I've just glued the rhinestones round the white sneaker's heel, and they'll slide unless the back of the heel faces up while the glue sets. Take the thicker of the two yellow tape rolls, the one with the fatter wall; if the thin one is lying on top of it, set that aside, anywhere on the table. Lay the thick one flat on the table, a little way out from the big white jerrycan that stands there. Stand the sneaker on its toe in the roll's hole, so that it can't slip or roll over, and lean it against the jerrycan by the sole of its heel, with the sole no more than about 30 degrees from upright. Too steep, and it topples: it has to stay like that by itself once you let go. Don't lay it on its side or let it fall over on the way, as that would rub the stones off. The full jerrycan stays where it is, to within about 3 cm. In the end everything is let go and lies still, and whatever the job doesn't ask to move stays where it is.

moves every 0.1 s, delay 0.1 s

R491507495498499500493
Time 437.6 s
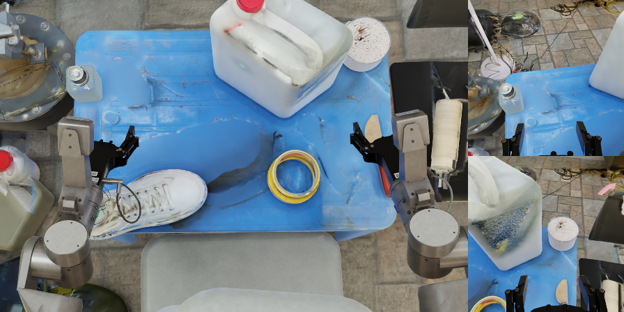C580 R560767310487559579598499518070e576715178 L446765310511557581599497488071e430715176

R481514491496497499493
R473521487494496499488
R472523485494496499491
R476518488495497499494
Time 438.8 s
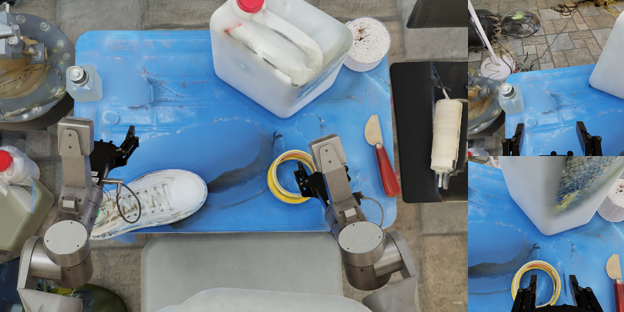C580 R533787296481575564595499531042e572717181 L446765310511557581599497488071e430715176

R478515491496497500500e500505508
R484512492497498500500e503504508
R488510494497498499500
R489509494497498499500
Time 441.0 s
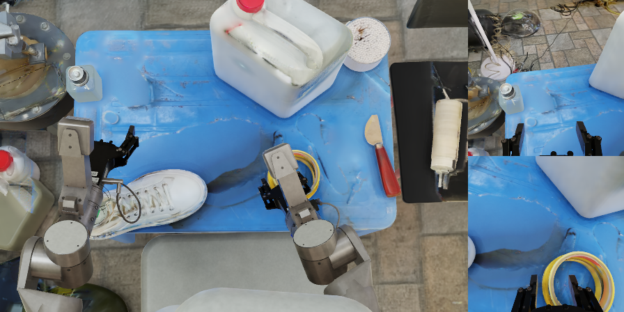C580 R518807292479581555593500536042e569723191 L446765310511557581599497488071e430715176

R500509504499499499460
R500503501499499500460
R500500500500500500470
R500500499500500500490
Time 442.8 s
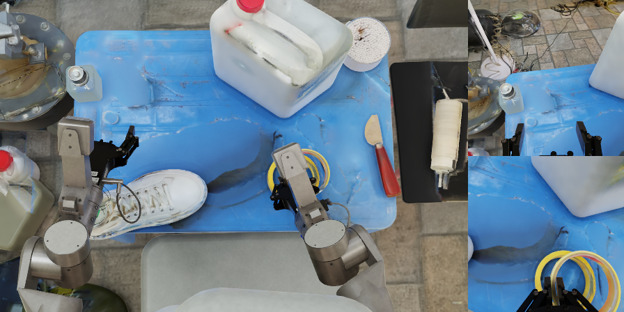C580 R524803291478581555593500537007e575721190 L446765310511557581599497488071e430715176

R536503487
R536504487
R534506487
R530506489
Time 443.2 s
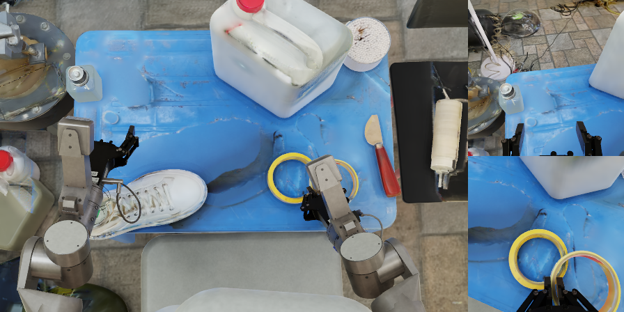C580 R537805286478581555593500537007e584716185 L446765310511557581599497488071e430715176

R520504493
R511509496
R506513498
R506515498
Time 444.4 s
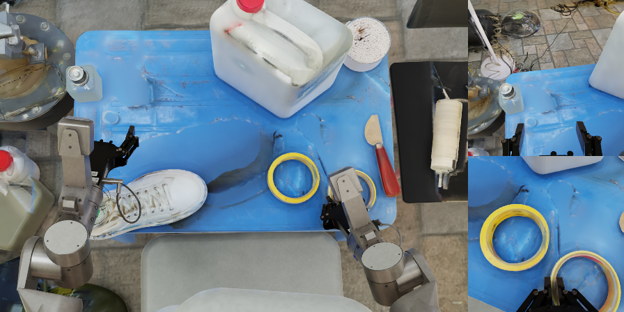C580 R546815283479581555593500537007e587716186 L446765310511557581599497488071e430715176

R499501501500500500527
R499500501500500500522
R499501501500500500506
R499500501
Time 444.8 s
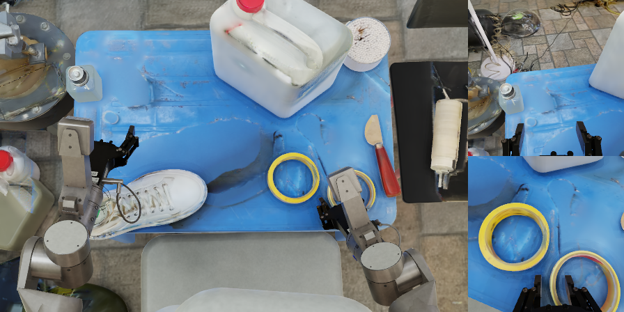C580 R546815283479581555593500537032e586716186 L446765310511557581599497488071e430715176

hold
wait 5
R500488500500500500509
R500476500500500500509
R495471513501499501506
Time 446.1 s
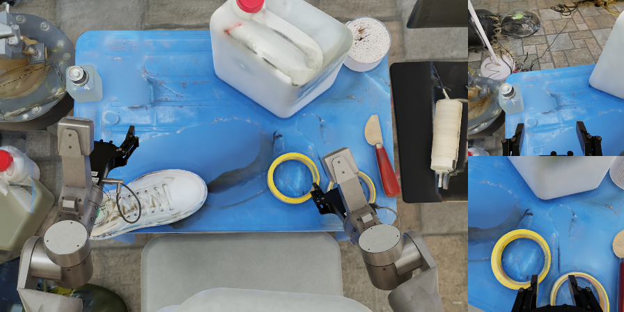C580 R542804291478581554592500538041e587716188 L446765310511557581599497488071e430715176

R495499509500499500500
R496499507
R496500506
R496501506
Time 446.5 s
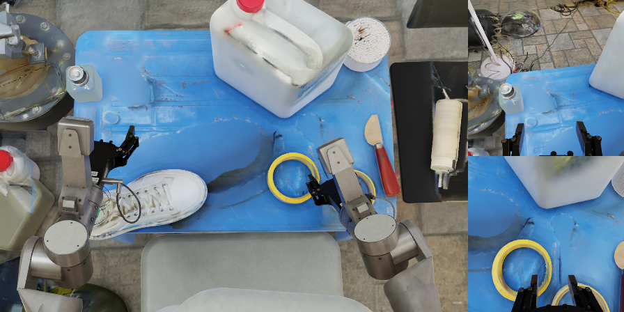C580 R540803294477581554592500539041e586718191 L446765310511557581599497488071e430715176

R496500507
R498500505
R499500502
hold
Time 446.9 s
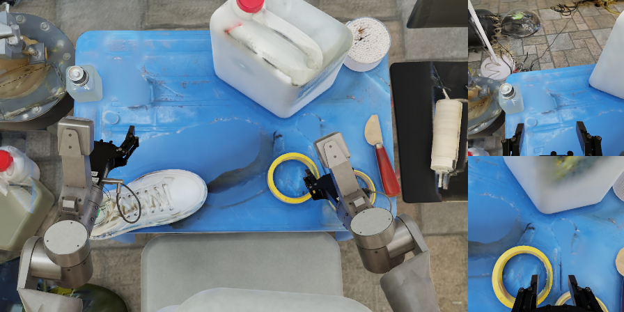C580 R539803296477581555592500539041e585719192 L446765310511557581599497488071e430715176

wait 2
R498510502499499500500
R497519504
R497523507
R496524508
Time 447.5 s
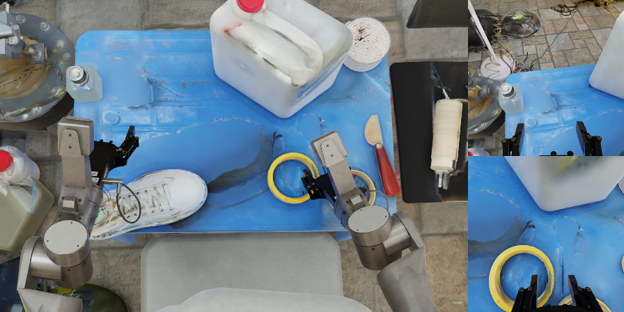C580 R538809297477581554592500540041e583721195 L446765310511557581599497488071e430715176

R496520507
R497516506
R499508504500499501460
R500503501500499500460
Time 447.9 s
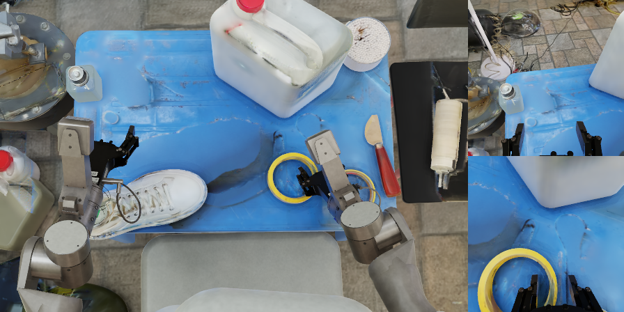C580 R537816299476581553591501540029e581723199 L446765310511557581599497488071e430715176

R501500501501500500471
R500500500500500500489
R500500500500500500489
R500500500500500500489
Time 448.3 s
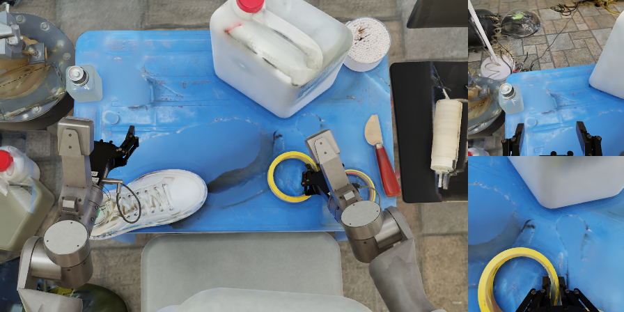C580 R537816300476581553591500541011e581723199 L446765310511557581599497488071e430715176

R500493500
R500486500
R500480501
R501479501
R502487501
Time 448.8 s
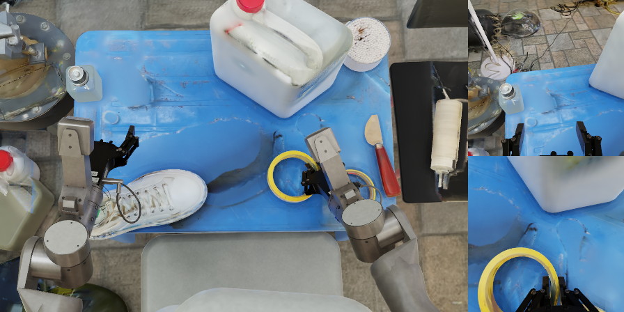C580 R536810299476581553591500541011e582722198 L446765310511557581599497488071e430715176

R502495501
hold
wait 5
R489500507500498500490
R478499513500496500490
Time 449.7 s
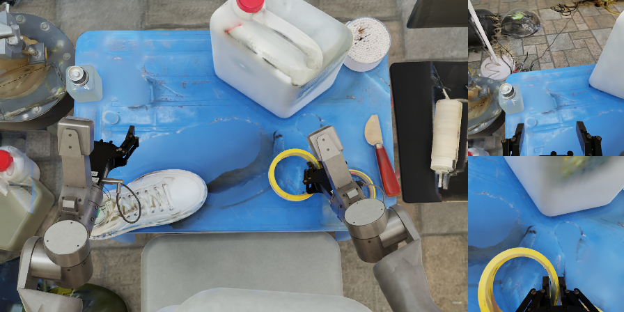C580 R537808300476581553591500541011e583722198 L446765310511557581599497488071e430715176

R468498520501495500490
R467499522501494500490
R470499519500495500490
R471498519500495500490
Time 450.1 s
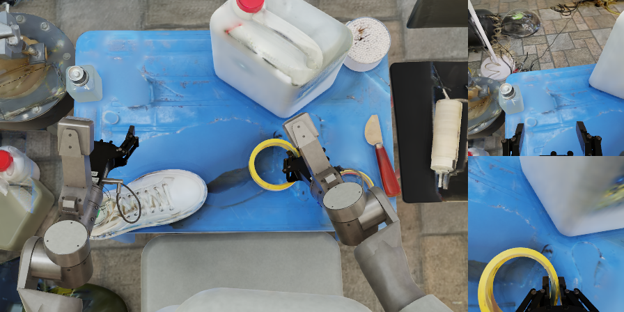C580 R525808307472581551588500547011e578725207 L446765310511557581599497488071e430715176

R468498521500494500490
R469499521501494500490
R470498521501494500490
R470499520500494500490
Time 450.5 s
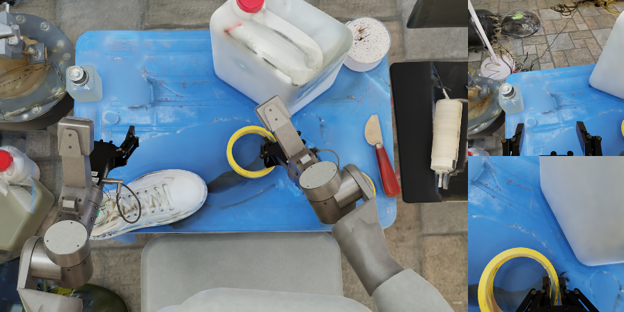C580 R514808313469581549585500553011e573727215 L446765310511557581599497488071e430715176

R472498519501495500490
R481498513501497500490
R486504509500497500490
R488509508
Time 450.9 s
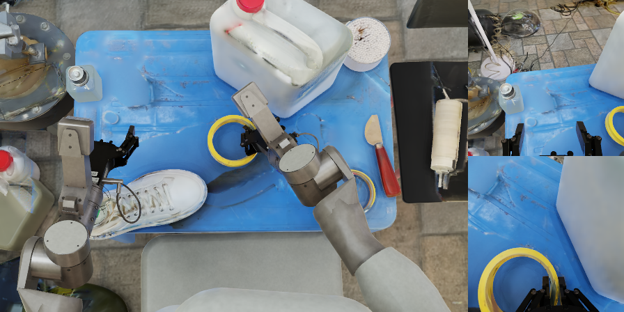C580 R505808319466581547582501558011e568728223 L446765310511557581599497488071e430715176

R488509508501498500490
R489507506
R492505504500498500490e501499513
R495505503e503498511
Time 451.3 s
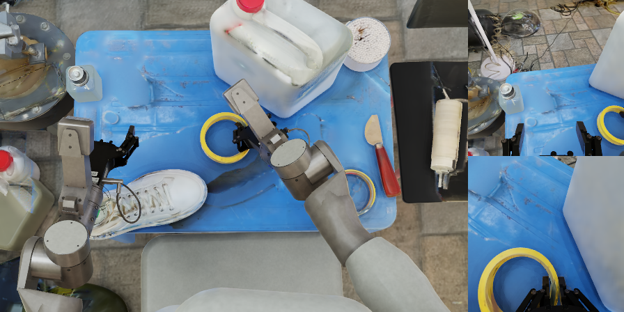C580 R501811320465581547581501559011e566728226 L446765310511557581599497488071e430715176

R500506503
R500508501
R499508500
R498506501
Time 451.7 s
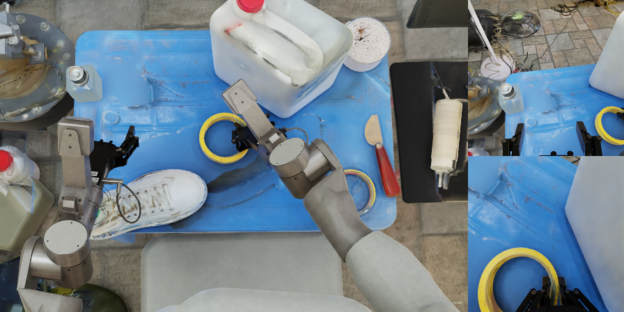C580 R501814321464581547580501560011e566727229 L446765310511557581599497488071e430715176

R498503501500500500523
R498500501500500500523
R498499501501500500519
hold
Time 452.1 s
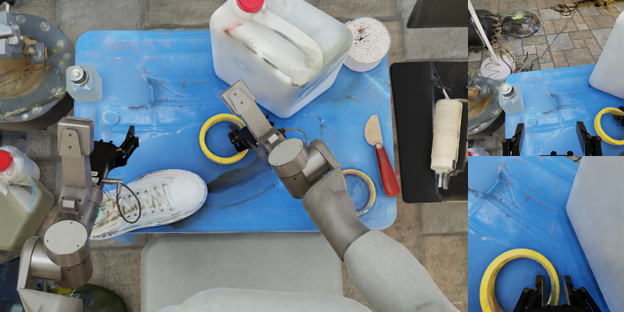C580 R501815321464581547580501560030e565727230 L446765310511557581599497488071e430715176

Re503499504
Re503499504
hold
hold
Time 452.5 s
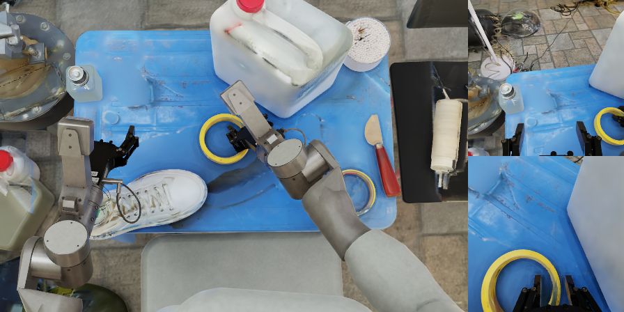C580 R500815321464581547580500560032e566727230 L446765310511557581599497488071e430715176

hold
hold
hold
R502487497 L499502498499496497491
R504473494 L498504495498491495491
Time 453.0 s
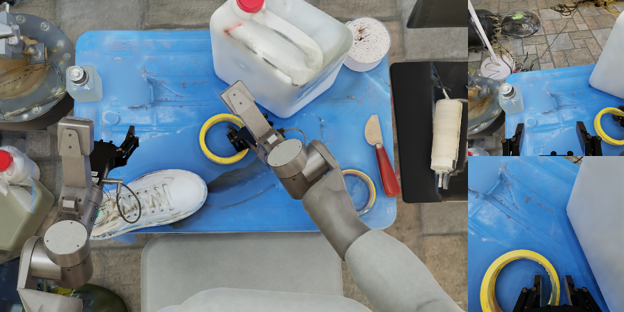C580 R501814321465581547580500560032e567727230 L446765310511557581599497489069e431715176

R505466489 L498505494497490494486
R509468484501499501500 L499504494497491494490
R509475484501499501500 L498503496498493496494
R511484478503499502537 L498503496498493496490e504499498
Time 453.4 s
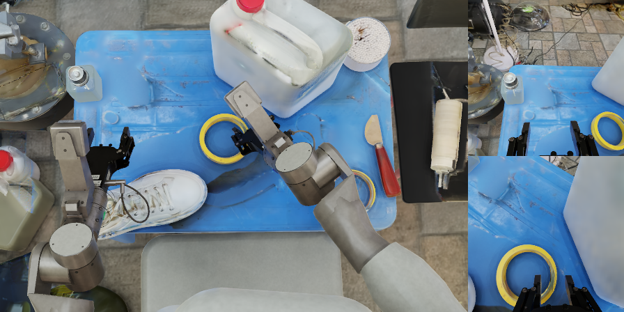C580 R503802317464580547580500561032e574727223 L445767308506559580599489501055e438715174

R513488471504499504537 L497504495498492496491e502499498
R517492464503498503526 L499504494498492496494
R517493464503498503508 L500504494498491494490
R516493465504498503500 L500504494498490493491e508499498
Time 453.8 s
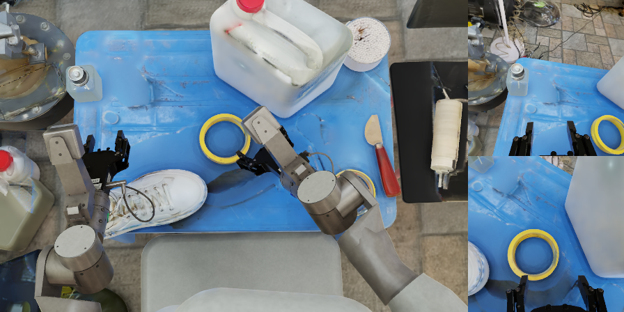C580 R509796305458575551578500563069e584724210 L444769305500562579597482514043e441715174

R518494464504499503500 L498504494498489494494e503500499
R511497476 L500502497499495497500
R511498476501499502500 L500502496498494496500
R513493473504498503500 L498504495498491495500
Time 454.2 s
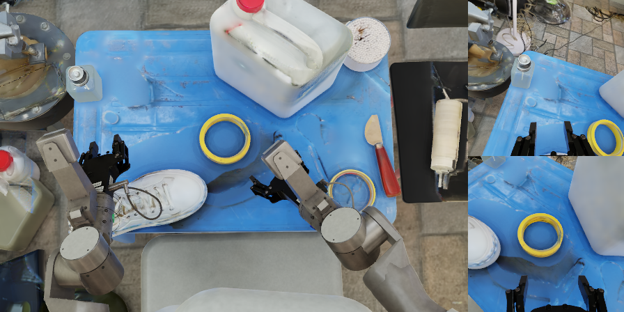C580 R514795296455571554577500564069e592719201 L444770304495563577594477525037e443715173

R518494465504498503500 L498505494497489494500e500500500
R517495463503498503500 L497506492497487492500e498501501
R517494464503498503500 L498506492497487492500
R512497476 L499504495498491495500
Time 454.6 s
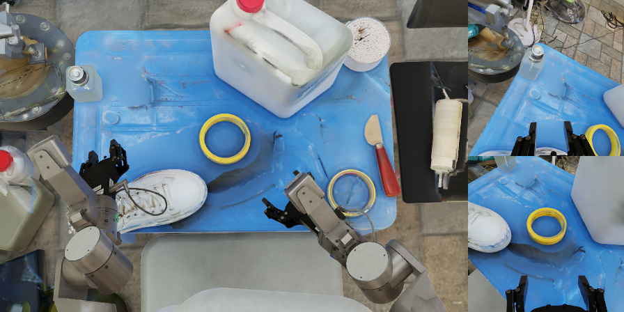C580 R520791284450565557575500566069e600712193 L443772301489567573586469541037e445715173

R505501489 L498504495497490494500e500502502
L496506492496486492500e500502503
L498506493497486492500
L499506492497485491500
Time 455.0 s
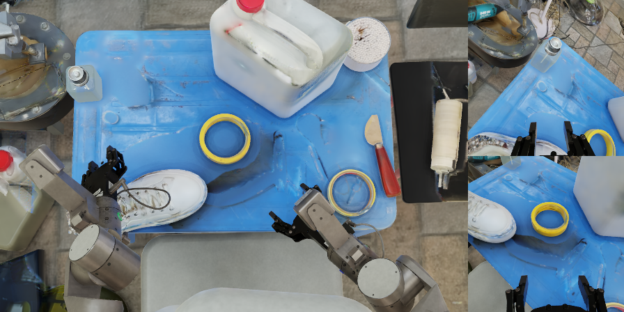C580 R522792280449565557574500567069e603708191 L442775298484572568574463556037e449716174

L497508491496484490500e509502504
L496508491496484490500e502504506
L496506493496485492500
L497507492496484492500
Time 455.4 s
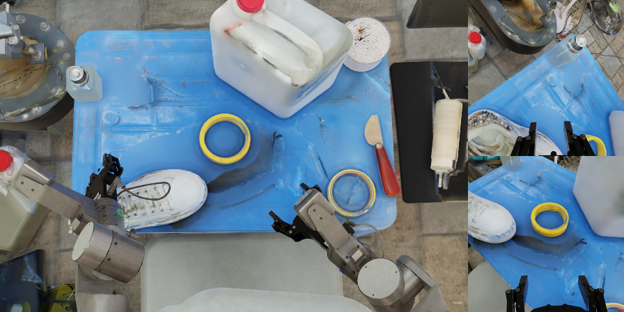C580 R522791280449565557575500567069e603708190 L441778294480578560554458573037e453717176

L497507492497484491500e505503506
L497508491496484490500e496504506
L496507492496485492500
L496506493497485492500
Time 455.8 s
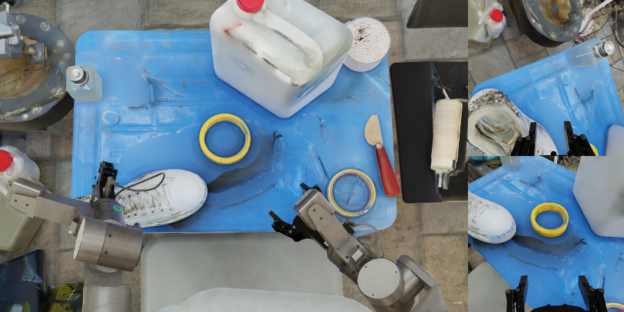C580 R522791280449565557575500567069e603708190 L439781290478584549527457586037e457718179

L497508491496484491500e501504507
L496508490496483490500e494506508
L495506493497486492500
L495506493497487493500
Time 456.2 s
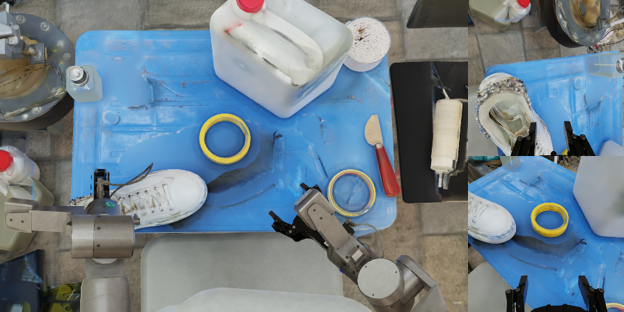C580 R522791280449565557575500567069e603708190 L438784286479589540502459591037e457719181

L498504496498491495500e489504505
L498504496498492496500e481505504
L497504496497493496500
L499503497498494496500
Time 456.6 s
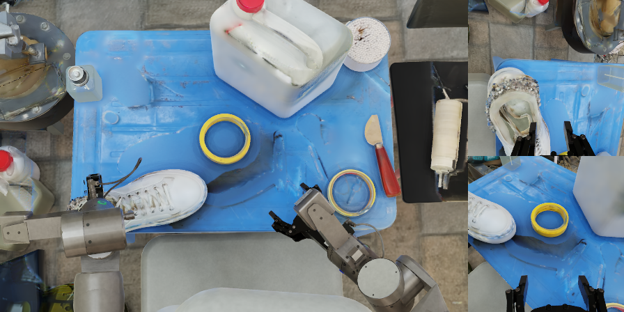C580 R522791280449565557575500567069e603708190 L438786284481592535488462592037e455720183

L498503497498492496500e487503503
L498505494498490495500e482503503
L497503496498494497500
L499502498499497498500
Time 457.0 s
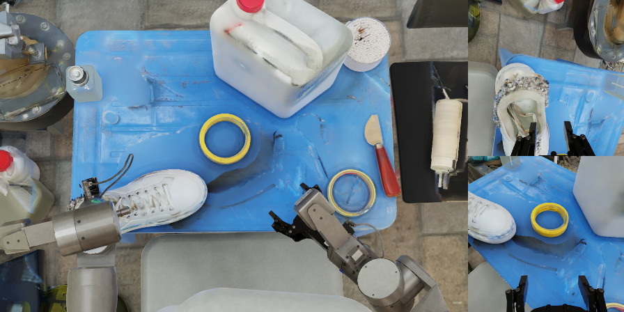C580 R522791280449565557575500567069e603708190 L437787282483594531475466591037e451722184

Le493501501
Le493501500
hold
hold
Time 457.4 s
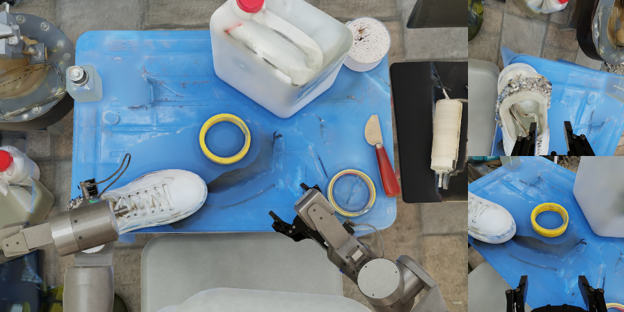C580 R522791280449565557575500567069e603708190 L437787282484594530473467590037e450722185

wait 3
L500510502497501499500
L500520503493500499500
L499525505492500499500e480510525
L499526507492500498500e474510527
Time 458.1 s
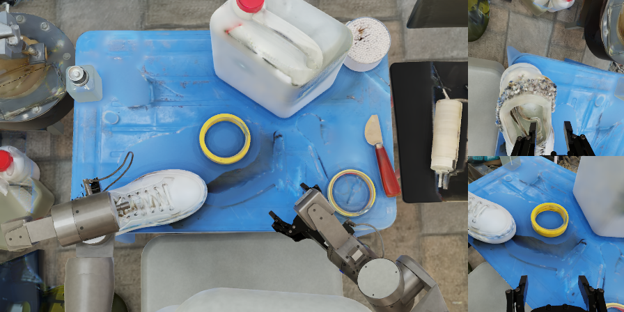C580 R522791280449565557575500567069e603708190 L438793282486596524473473592037e449724189

L497523505493501499500
L499518505494500499500
L500510502496500499463e490503512
L500503502499500500463e490501505
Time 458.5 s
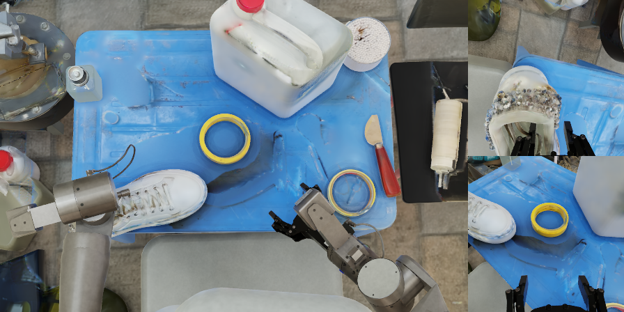C580 R522791280449565557575500567069e603708190 L438801284488598515472482594031e442726196

L498500500500500501476
L500500500500500500489
L500500500500500500489
L499499500500500500489
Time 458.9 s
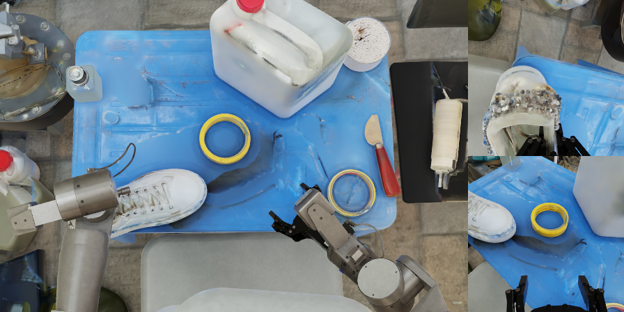C580 R522791280449565557575500567069e603708190 L437802284488598515472482594012e440726197

L502494503503504503490
L505489507505508505490
L512485511507512506490
L514484513507515508490e485498498
L517484513506517508490e484498502
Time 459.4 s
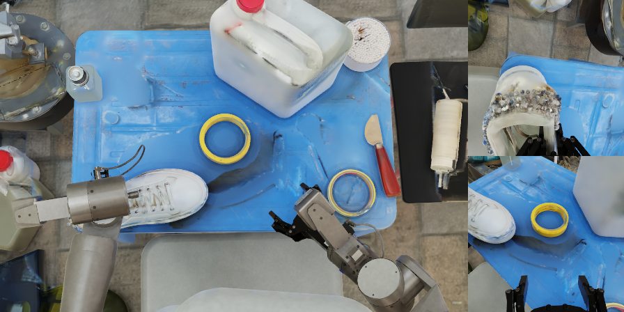C580 R522791280449565557575500567069e603708190 L440797287482595524489474596012e438726196

L516484514506518508490
L518483516505518508490
L518484515504518508490
L519484515504518507490
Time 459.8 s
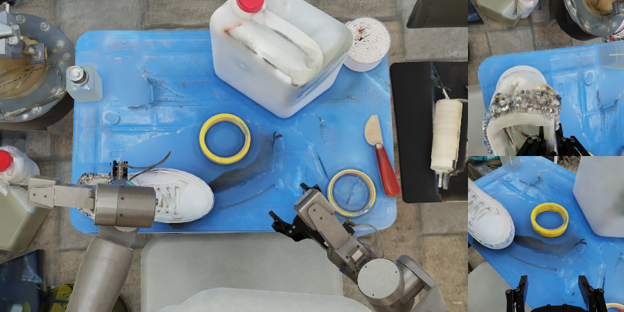C580 R522791280449565557575500567069e603708190 L445792292478592533513469594012e434725197

L517484514504517508490e503501503
L518484514504517508490e507502502
L521485513503517507490
L521483513504518508490
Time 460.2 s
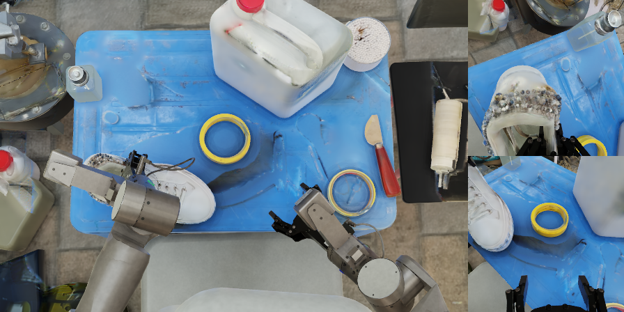C580 R522791280449565557575500567069e603708190 L453787297477587543542469585012e434726199

L519481514505518508490e504501502
L519481513504517508490e508501499
L521482512504516507490
L521481513505517508490
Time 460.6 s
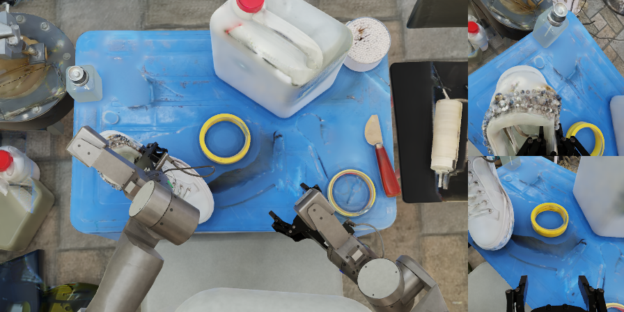C580 R522791280449565557575500567069e603708190 L459781301478583552563472572012e434726200

L520480514506518508490e502501501
L520479514506517508490e506501498
L521481511506516507490
L520483510506515506490
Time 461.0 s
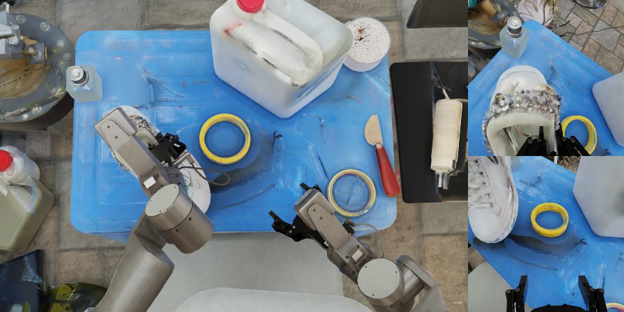C580 R522791280449565557575500567069e603708190 L466774306482576562582477552012e434727201

L517483511506514506490e501500499
L509488508504508503490e505500496
L504495502
L500498501
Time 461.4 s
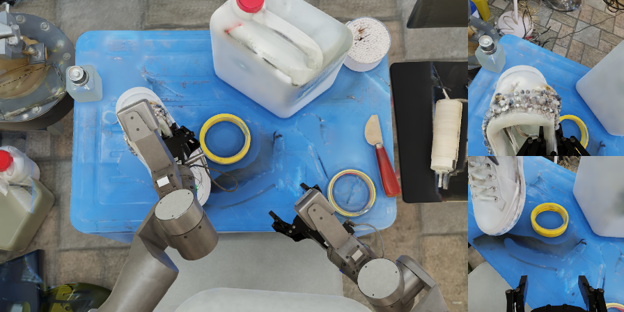C580 R522791280449565557575500567069e603708190 L471770309487572569590480538012e434727201

L501497501
L501497501
L500497501
L500498501
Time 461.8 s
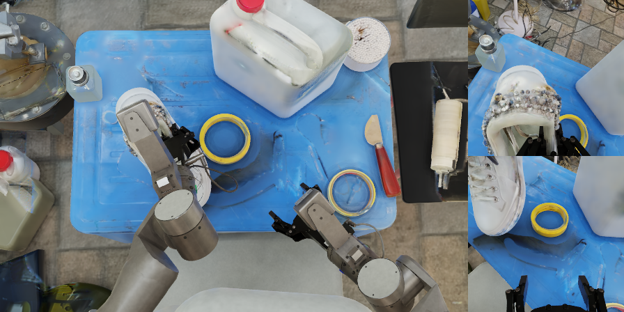C580 R522791280449565557575500567069e603708190 L471769309487572569590480538012e433726201

hold
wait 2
L504496500502504501490
L508491501504509502490
L512489500506514504490
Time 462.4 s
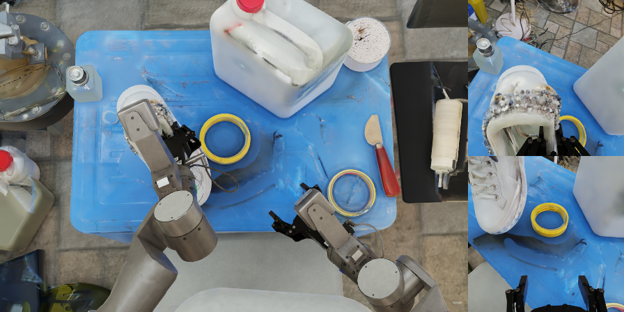C580 R522791280449565557575500567069e603708190 L473767310490569571592480532012e431726201

L513488499507516504490e482494495
L515490499507517504490e479493495
L514491498507517503490
L514492499508517503490
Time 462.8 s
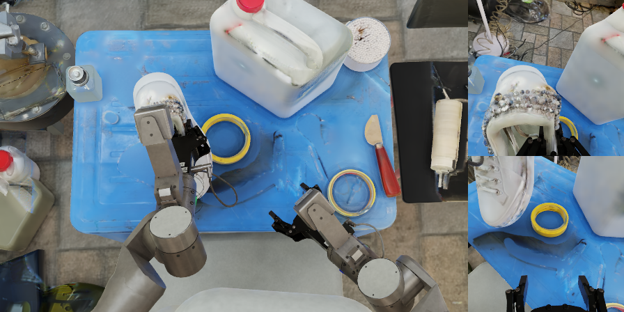C580 R522791280449565557575500567069e603708190 L479763310505562579598483507012e423723200

L514491500509517502490
L514493500509517502490
L513494500509517502490
L513495501509517501490
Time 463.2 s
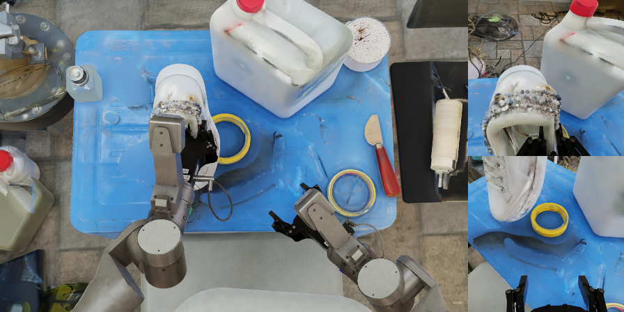C580 R522791280449565557575500567069e603708190 L485760310522553582598485484012e413719202

L512498501508517500490
L512499501508517500490
L512499501509516500490
L512501501509516499490
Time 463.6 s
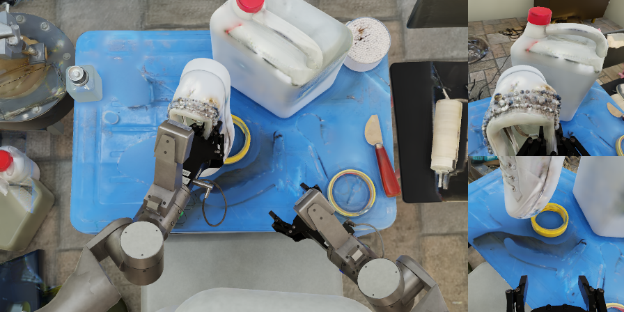C580 R522791280449565557575500567069e603708190 L492758310543543580590488458012e404715206

L511502501508516498490
L504502503505509499490
L503502503504507500490
L507502501505509499490
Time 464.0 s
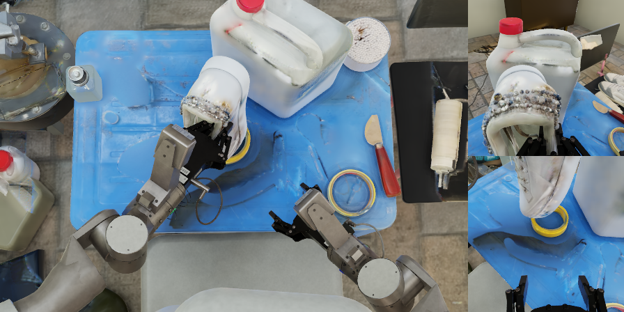C580 R522791280449565557575500567069e603708190 L497759310558534574580491441012e400712210

L506502502505509498490
L503502503503506499490
L503502503503505499490
L504502502504507498490e503502503
